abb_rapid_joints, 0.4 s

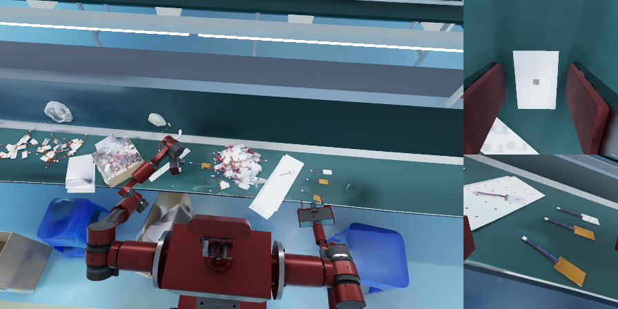R joints 74 -67 -80 -127 18 42 -8, 390 -421 121, 94 0 -35, 10 -95 29, 92. L joints -128 -82 132 -81 -30 104 36, 570 328 19, 1 1 -100, -97 -22 -1, 39. Camera -136 -41 1335, 53 3 -84, 8 -100 1
T_ROB_R: MoveAbsJ [73.9,-66.6,-80.0,-127.1,17.6,42.3,-8.1], vmax, fine, tool0;
T_ROB_R: g_MoveTo 91.6;
T_ROB_L: MoveAbsJ [-127.5,-81.6,132.0,-80.8,-30.0,104.1,36.3], vmax, fine, tool0;
T_ROB_L: g_MoveTo 38.7;

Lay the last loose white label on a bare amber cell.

T_ROB_L: MoveAbsJ [-127.0,-81.7,132.1,-80.2,-29.5,103.2,36.8], vmax, fine, tool0;
T_ROB_L: g_MoveTo 21.9;
